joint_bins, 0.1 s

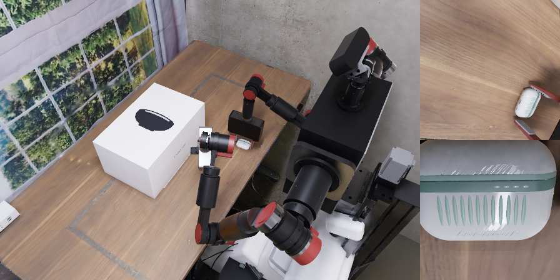R joints 124 -112 -94 -80 -18 115 93, 349 -143 26, 1 0 -100, -100 -9 -1, 70. L joints -118 -93 143 -119 -23 105 -98, 399 82 166, 25 -44 -86, 43 -75 50, 70. Camera -28 759 1190, 34 -55 -76, -85 -52 0

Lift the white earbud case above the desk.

128 128 128 128 128 128 128 255 128 128 128 128 128 128 128 255
